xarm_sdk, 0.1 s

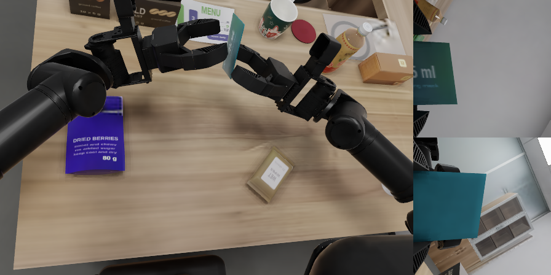R 483 -16 240, 23 95 19, 87 -12 -47, 88. L 504 -14 276, 7 -93 37, -87 12 48, 94. Camera 151 201 724, 31 -30 -90, -9 -95 29
right.set_servo_cartesian([482.9, -15.6, 240.1, -68.1, -59.2, -32.7])
right.set_gripper_position(793)
left.set_servo_cartesian([504.0, -14.4, 276.3, 52.4, -53.1, 36.3])
left.set_gripper_position(850)

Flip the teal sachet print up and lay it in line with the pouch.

right.set_servo_cartesian([482.9, -15.6, 240.1, -68.0, -59.2, -32.9])
right.set_gripper_position(668)
left.set_servo_cartesian([501.4, -28.7, 277.1, 52.3, -53.3, 36.1])
